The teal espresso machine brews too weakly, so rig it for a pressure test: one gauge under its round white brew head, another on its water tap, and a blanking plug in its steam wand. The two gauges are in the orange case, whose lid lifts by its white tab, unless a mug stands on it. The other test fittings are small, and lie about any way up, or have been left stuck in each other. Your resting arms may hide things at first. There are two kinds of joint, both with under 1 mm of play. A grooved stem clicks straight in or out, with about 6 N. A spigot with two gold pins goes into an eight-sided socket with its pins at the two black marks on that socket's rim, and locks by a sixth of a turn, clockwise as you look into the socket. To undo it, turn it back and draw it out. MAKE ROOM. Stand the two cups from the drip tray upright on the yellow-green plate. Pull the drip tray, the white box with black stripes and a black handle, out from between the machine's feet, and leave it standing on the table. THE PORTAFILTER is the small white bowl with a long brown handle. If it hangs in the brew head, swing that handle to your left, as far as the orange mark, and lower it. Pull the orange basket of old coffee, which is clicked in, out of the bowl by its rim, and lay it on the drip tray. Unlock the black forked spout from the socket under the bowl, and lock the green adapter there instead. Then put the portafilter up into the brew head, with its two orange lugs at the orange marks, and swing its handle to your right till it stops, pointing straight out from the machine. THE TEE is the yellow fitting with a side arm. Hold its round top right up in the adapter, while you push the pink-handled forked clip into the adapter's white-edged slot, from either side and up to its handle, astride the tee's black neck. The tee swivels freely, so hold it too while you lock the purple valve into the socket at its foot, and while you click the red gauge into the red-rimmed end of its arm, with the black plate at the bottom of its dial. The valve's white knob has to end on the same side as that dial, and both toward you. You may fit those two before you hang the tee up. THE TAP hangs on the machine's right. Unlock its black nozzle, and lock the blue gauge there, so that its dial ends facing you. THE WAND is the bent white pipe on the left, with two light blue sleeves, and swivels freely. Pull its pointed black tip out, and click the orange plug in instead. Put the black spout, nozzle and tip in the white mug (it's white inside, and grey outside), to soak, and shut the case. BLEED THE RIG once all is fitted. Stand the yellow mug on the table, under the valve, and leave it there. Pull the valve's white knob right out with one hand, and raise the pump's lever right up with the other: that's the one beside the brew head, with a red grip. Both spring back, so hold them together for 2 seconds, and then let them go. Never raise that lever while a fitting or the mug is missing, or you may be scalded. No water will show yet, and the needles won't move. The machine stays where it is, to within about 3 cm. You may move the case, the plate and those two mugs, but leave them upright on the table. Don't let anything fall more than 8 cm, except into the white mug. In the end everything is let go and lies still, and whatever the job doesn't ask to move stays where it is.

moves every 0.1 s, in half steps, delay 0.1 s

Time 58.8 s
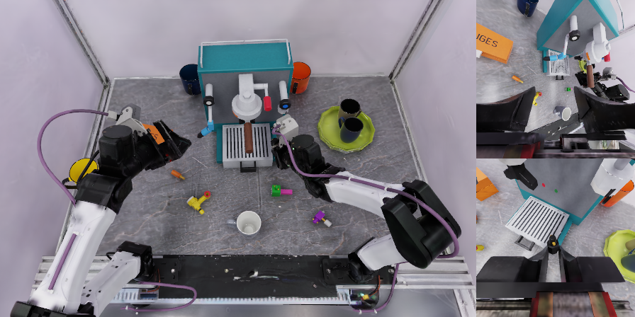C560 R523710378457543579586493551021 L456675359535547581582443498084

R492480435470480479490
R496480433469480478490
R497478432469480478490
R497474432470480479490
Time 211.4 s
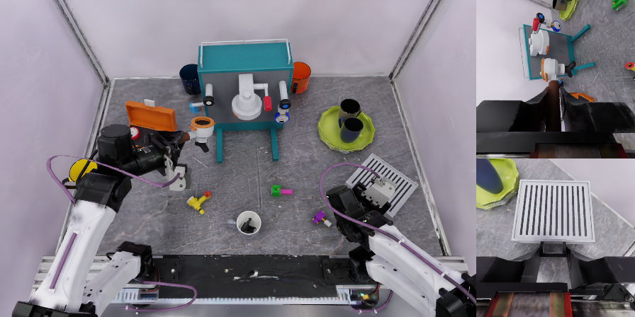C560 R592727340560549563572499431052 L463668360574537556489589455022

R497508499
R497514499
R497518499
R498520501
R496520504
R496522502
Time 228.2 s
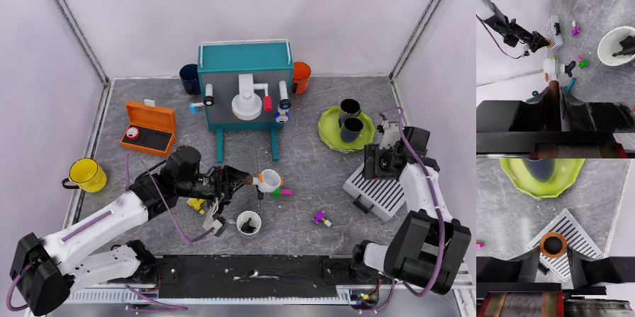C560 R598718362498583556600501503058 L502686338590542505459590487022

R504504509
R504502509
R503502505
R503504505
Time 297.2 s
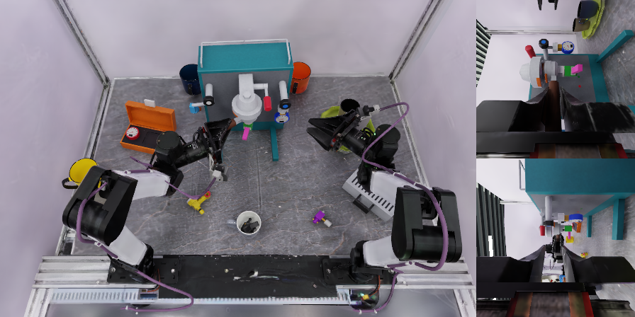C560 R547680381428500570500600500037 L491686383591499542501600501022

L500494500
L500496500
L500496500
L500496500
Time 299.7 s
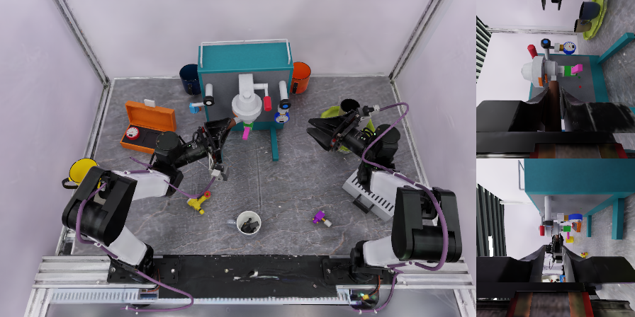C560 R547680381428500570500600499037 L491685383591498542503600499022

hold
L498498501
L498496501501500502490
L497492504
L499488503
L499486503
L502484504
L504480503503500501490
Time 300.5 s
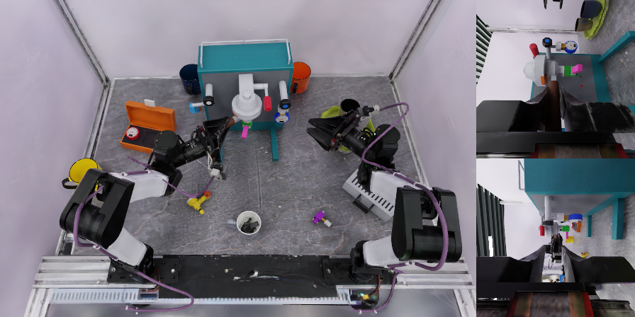C560 R547680381428500570500600499037 L491684383590498543503600499022

L504480503
L504478503505500502490
L504470503509502500490
L504462503512502501490
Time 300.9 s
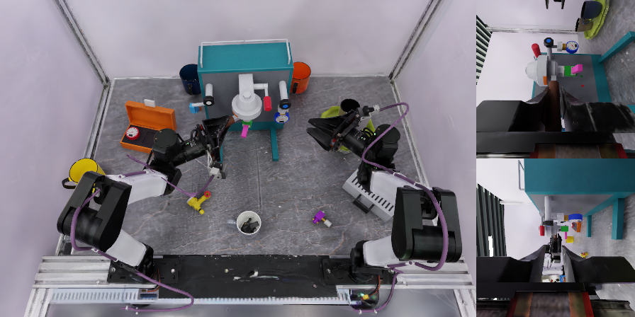C560 R547680381428500570500600499037 L491683383590499543502600499022

L504456503515502499490
L504464503513500498490
L504464503513500498490
L504464503513500498490
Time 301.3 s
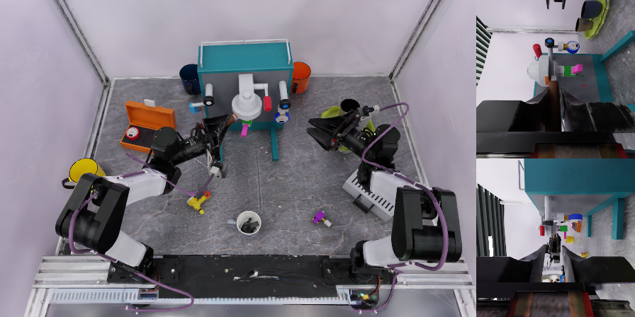C560 R547680381428500570500600499037 L491682383591499543501600499022

L504464503513500498490
L504466503513500496490
L504466503513500496490
L504466503513500496490
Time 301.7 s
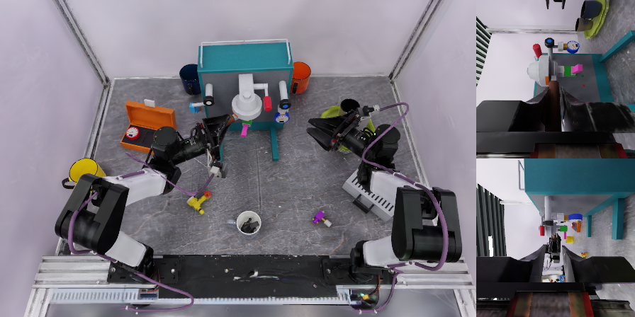C560 R547680381428500570500600499037 L491682383591500543501600499022

L504466503513502496490
L504480503508490498490
L501492502502480499490
L499492503502480499490
L502496499502474499490
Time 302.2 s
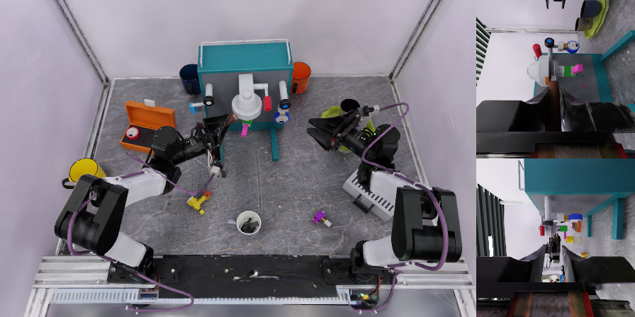C560 R547680381428500570500600499037 L491681383590500544500600498022

L504498496502474499490
L506498495502474499490
L508498494501476497490
L512498492503480496490
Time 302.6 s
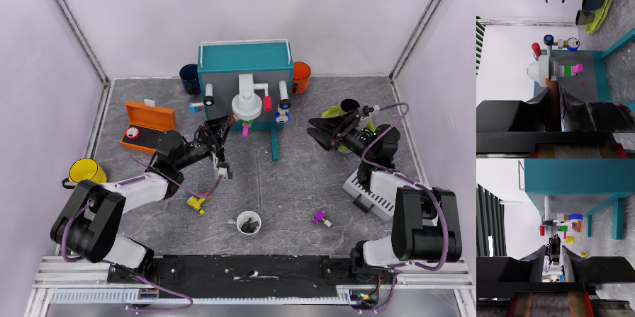C560 R547680381428500570500600499037 L491681382586501550500600498022

L514498488503484496490
L517498485503486496490
L516498483503492496490
L513498485
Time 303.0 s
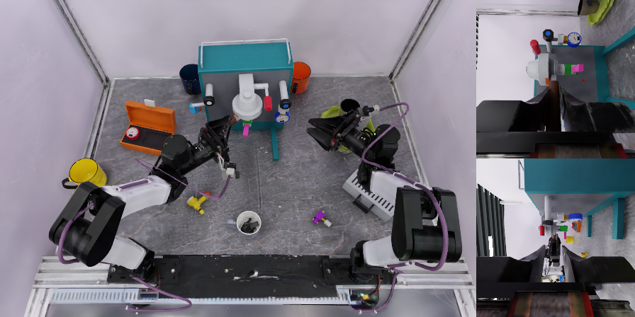C560 R547680381428500570500600499037 L492681382580502560499600498022

L513498485
L514498484
L513498482503504496490
L514498484503504496490
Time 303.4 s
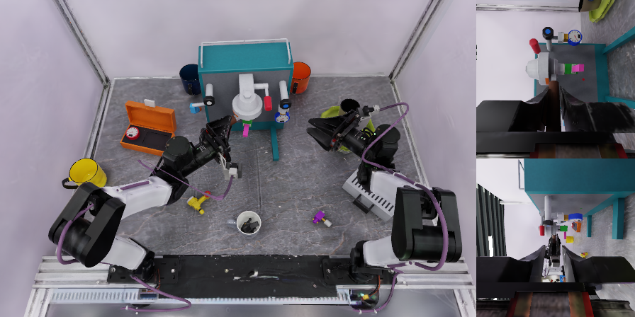C560 R547680381428500570500600499037 L492681382579502562499600498022

L514498484503506496490
L514498484503506496490
L512498487501492497490
L510498493498476501490
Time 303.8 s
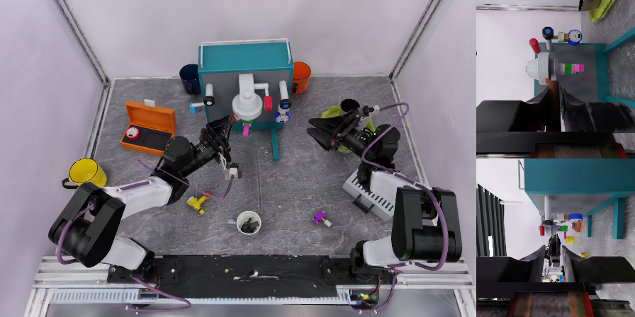C560 R547680381428500570500600499037 L492681382578502562499600498022

L521498487499466498490
L525496483499460498490
L525496483498460496490
L526496485498462496490
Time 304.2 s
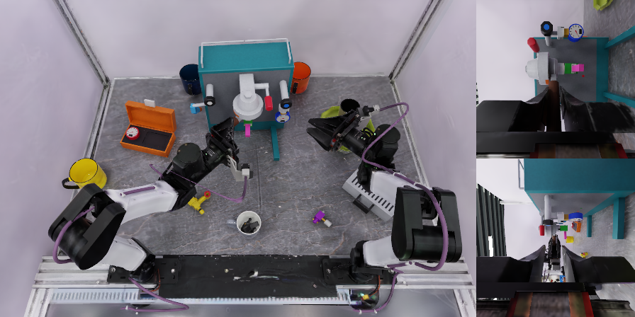C560 R547680381428500570500600499037 L494681381569503572498600498022

L528496488499462494490
L529496490499462494490
L530496492499464494490
L530496492501464493490
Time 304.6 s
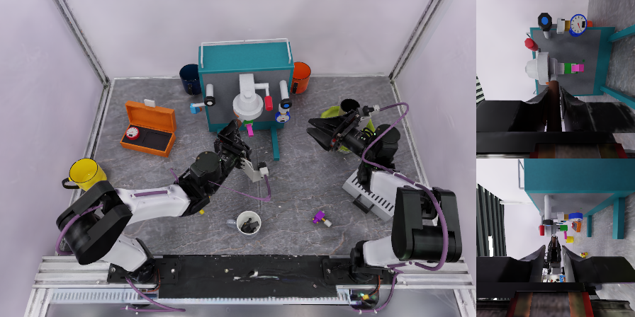C560 R547680381428500570500600499037 L496681379550504586498600497022

L530496494501464493490
L531496496501464493490
L532496497501466493490
L533496499501468493490
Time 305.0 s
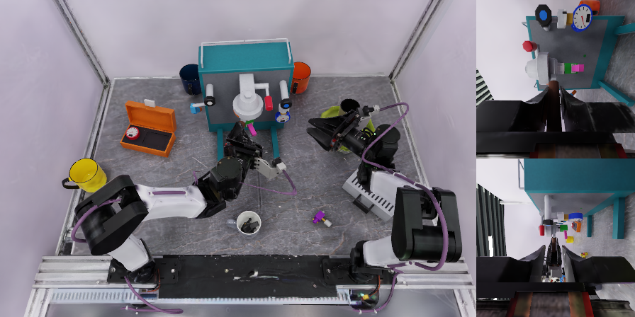C560 R547680381428500570500600499037 L499681378534504594498600497022

L528496502501480493490
L528494502501482493490
L529496504502484495490
L530496505502484495490
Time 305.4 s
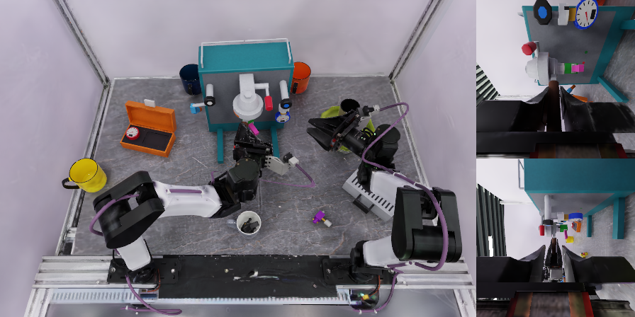C560 R547680381428500570500600499037 L501681377518503598499600497022

L530496507501484493490
L530494507501484493490
L532494506502486495490
L528494506502494495490
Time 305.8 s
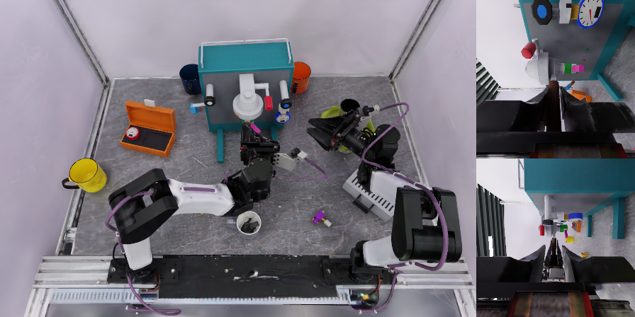C560 R547680381428500570500600499037 L503681377503503600500600498022

L524494508
L521494507500508496490
L523494506500510496490
L523494506500510496490
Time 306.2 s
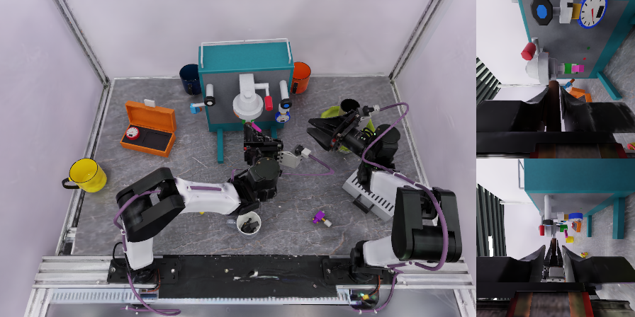C560 R547680381428500570500600499037 L504681377498502600500600498022

L523494506500510496490
L523494506502510495490
L523494506502510495490
L529496504500506496490
L535496503501502497490
L539496503499498498490
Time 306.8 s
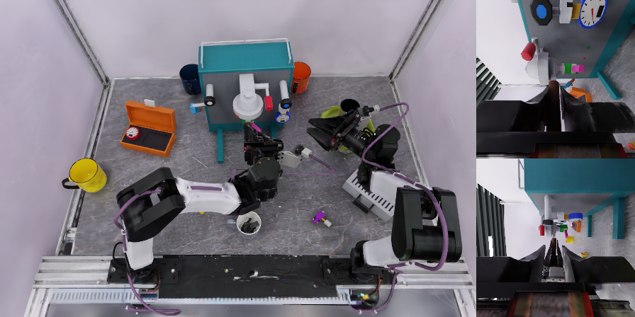C560 R547680381428500570500600499037 L504681377497502600500600498022

L538496504499498498490
L533496504
L531496504500510500490
L530496505500514500490
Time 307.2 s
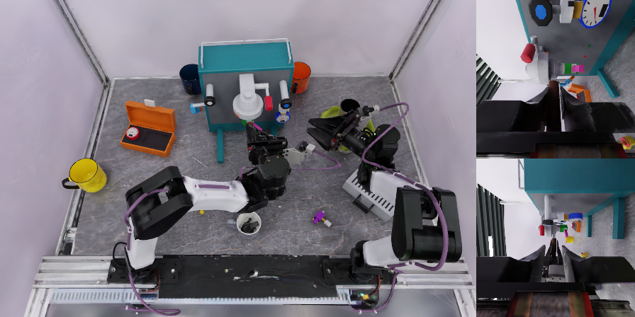C560 R547680381428500570500600499037 L505681377489502599500600498022

L531496504500514500490
L530496505499514498490
L530496505499514498490
L531496504499514498490
L530496505500514500490
L524496504500512500490
L517496503500508500490
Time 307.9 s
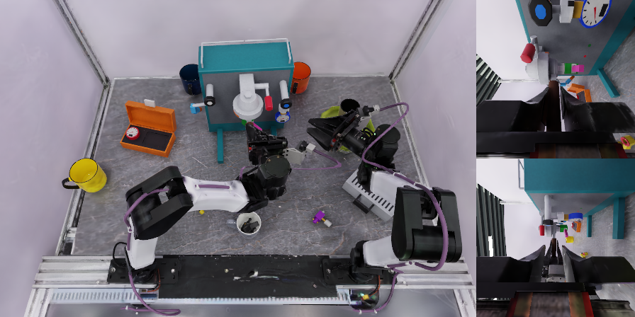C560 R547680381428500570500600499037 L505681377489503599500600497022

L513496503500506500490
L505496502500504500490
L503496501
L503496501500502500518
L504496500500502500518
L504496500500502500517
L502510499496504506500
L500512500496504506500
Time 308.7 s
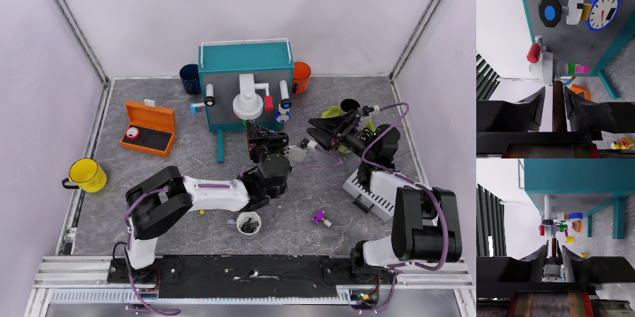C560 R547680381428500570500600499037 L505679377488501599503600499039

L502512499496504506500
L502512499496504506500
L502512499496504506500
L500512500496504506500
L500512500496504506500
L500512500496502506500
L499512498
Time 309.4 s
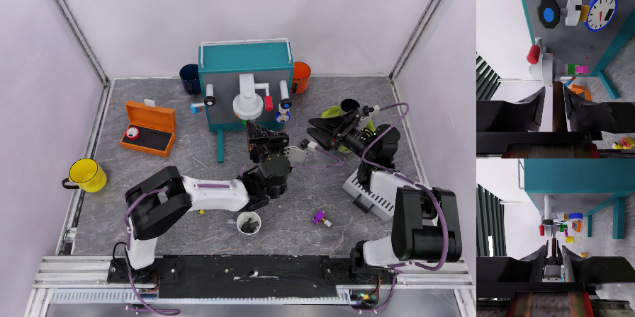C560 R547680381428500570500600499037 L506679377490502599502600498039

L497512499
L496512497
L495512498
L492510497
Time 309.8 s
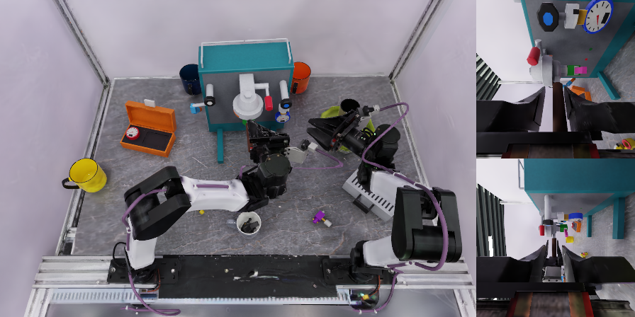C560 R547680381428500570500600499037 L507679377492502600501600498039

L490510498
L492510497
L492508497
L493506499
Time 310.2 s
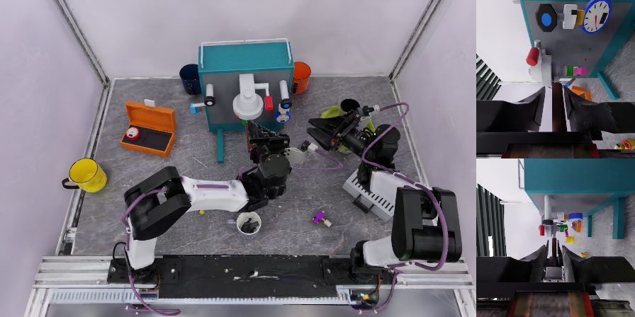C560 R547680381428500570500600499037 L507680377493502600501600498039

L495506498
L507500483504514498500
L520496468507532496500
L525496447508552498535
L534482434509566496535
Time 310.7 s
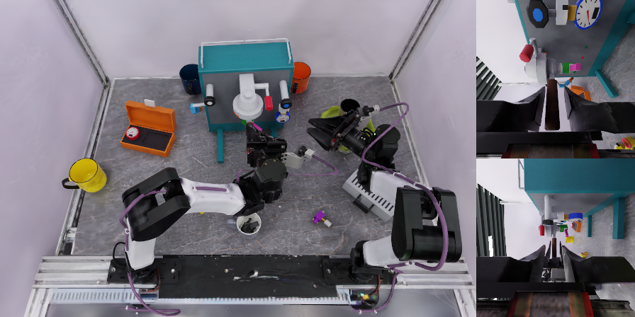C560 R547680381428500570500600499037 L505683375497503600498600497044

L524480419505574493526
L518484411500576491500
L494490407494570487500
L478494406488562481500
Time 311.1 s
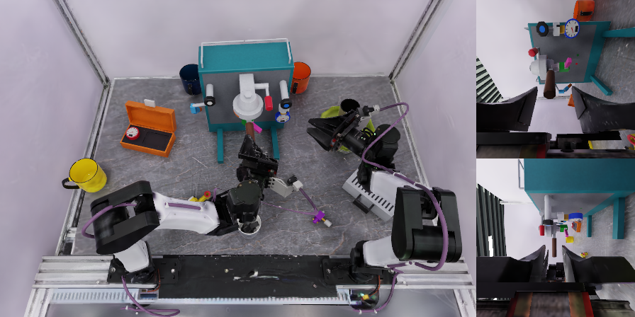C560 R547680381428500570500600499037 L504683362529503596498600497074

L449506447484530472500
L428518489480500465500
L411540527474476462500
L394560547467462461500
